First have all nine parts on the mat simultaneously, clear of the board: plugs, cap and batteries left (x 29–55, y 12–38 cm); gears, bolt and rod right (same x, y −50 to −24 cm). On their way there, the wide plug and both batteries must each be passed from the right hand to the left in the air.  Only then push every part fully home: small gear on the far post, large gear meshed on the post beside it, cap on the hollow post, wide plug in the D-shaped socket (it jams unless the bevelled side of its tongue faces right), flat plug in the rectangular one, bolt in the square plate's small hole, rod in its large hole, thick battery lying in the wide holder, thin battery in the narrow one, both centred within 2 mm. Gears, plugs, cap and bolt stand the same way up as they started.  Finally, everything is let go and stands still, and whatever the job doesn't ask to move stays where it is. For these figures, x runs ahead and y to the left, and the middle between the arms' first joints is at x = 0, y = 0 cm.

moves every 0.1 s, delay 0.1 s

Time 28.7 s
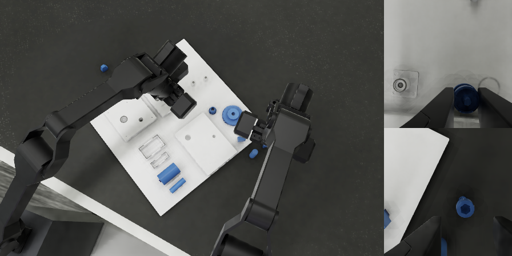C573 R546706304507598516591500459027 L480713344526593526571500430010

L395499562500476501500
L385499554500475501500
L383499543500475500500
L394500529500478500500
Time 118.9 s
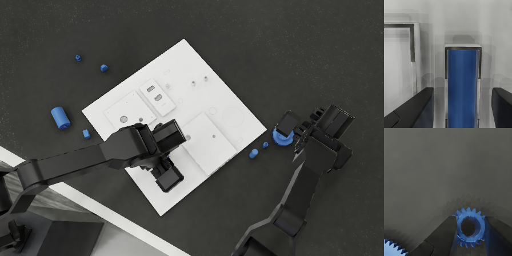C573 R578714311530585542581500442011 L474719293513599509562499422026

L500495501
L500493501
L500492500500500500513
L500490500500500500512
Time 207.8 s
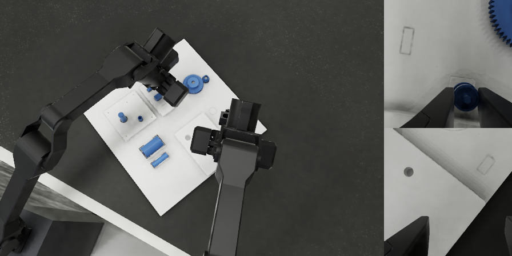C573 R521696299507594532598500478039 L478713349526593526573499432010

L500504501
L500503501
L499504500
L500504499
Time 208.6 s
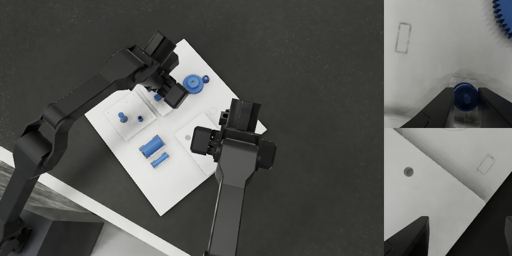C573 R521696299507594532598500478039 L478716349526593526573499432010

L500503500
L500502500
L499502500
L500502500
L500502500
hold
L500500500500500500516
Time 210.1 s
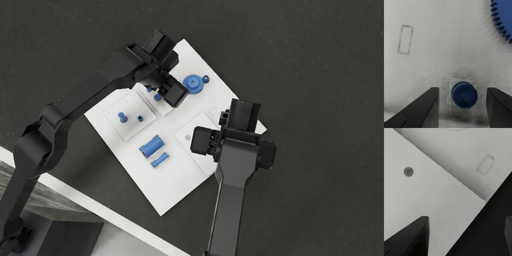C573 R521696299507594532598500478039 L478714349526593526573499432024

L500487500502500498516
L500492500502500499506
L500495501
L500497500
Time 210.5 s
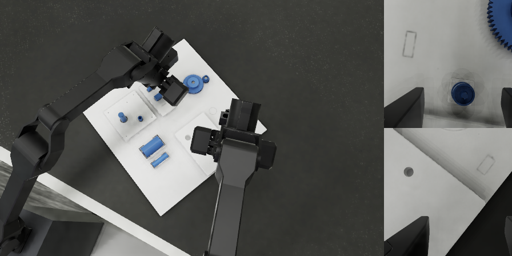C573 R521696299507594532598500478039 L478711349527592528573499432040

L500497500
L500497500
L500497500
hold
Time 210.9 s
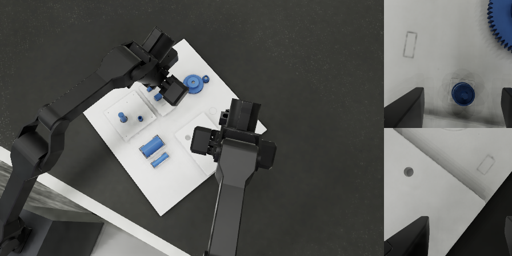C573 R521696299507594532598500478039 L478711349527592528573499432040

hold
hold
L497498501
L486493502500498500500
L471487501499495500500
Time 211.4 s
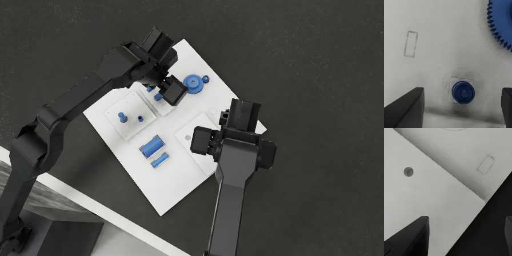C573 R521696299507594532598500478039 L476709349526592528574499433040

L457484500499493501500
L447482497498492501500
L439481493498491501500
L435483487498490501500
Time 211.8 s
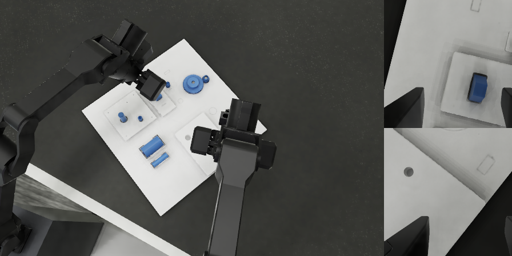C573 R521696299507594532598500478039 L459703349523593529580499440040

L436486481499490501500
L440490477499490501500
L446494475499491501500
L455498476499492501500
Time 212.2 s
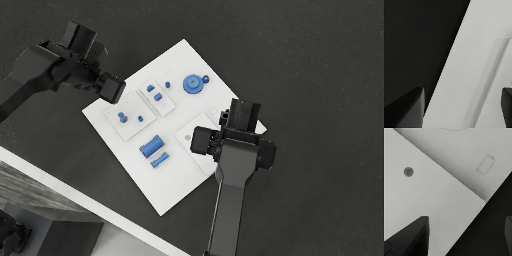C573 R521696299507594532598500478039 L434697341518594530588499452040

L466500481499494501500
L480501488499496500500
L492500495
L499500498
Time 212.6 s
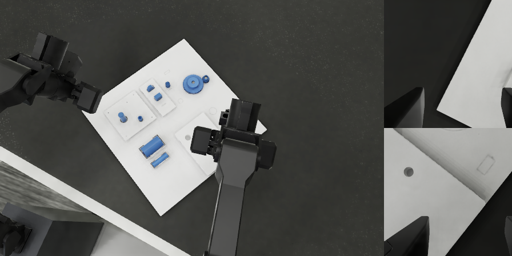C573 R521696299507594532598500478039 L422696335514594530591500459040

hold
hold
hold
hold
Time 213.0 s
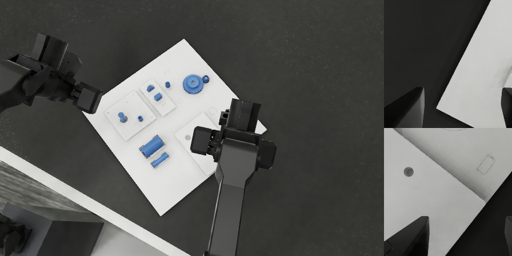C573 R521696299507594532598500478039 L422696334514594530591500458040

hold
hold
hold
hold
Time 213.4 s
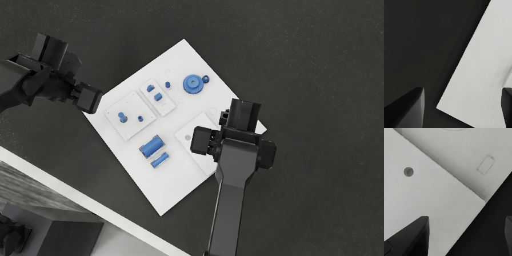C573 R521696299507594532598500478039 L422696334514594530591500458040

hold
hold
hold
hold
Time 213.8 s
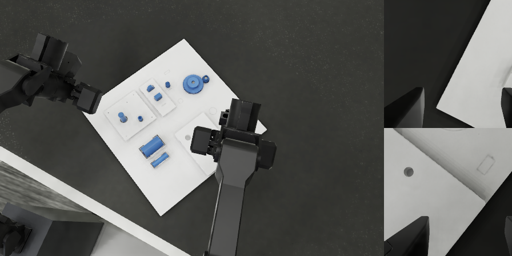C573 R521696299507594532598500478039 L422696334514594530591500458040

hold
hold
hold
hold
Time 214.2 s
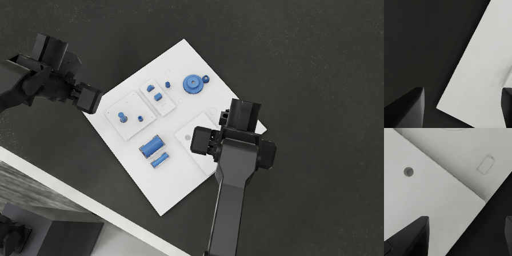C573 R521696299507594532598500478039 L422696334514594530591500458040

done
